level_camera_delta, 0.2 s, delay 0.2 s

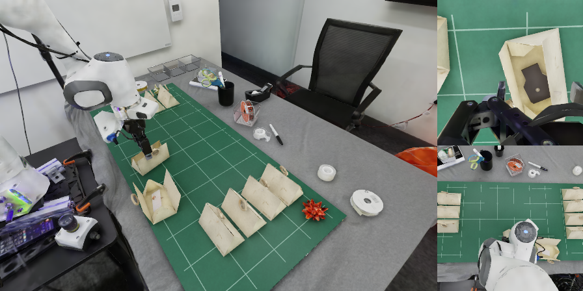R -295 549 582, 0 100 0, -55 0 84, 75. Camera 627, -4 68 74, 100 5 0

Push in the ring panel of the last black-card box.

R497476495500500500499
